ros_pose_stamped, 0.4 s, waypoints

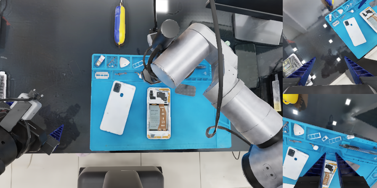R 427 -117 15, 9 3 -100, 29 -96 0, 33. L 301 202 83, 42 -31 -85, -58 -81 0, 103. Camera 301 11 693, 10 -11 -99, 1 -99 11
right_pose: {position: {x: 0.4270, y: -0.1170, z: 0.0155}, orientation: {x: -0.988, y: -0.146, z: -0.046, w: 0.007}}
right_gripper: {position: 0.0333}
left_pose: {position: {x: 0.3007, y: 0.2024, z: 0.0831}, orientation: {x: 0.916, y: -0.295, z: 0.257, w: 0.085}}
left_gripper: {position: 0.1028}

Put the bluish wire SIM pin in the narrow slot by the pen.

right_pose: {position: {x: 0.4277, y: -0.1178, z: 0.0214}, orientation: {x: -0.988, y: -0.145, z: -0.047, w: 0.007}}
right_gripper: {position: 0.0307}
left_pose: {position: {x: 0.3008, y: 0.2022, z: 0.0832}, orientation: {x: 0.916, y: -0.296, z: 0.257, w: 0.085}}
left_gripper: {position: 0.1031}
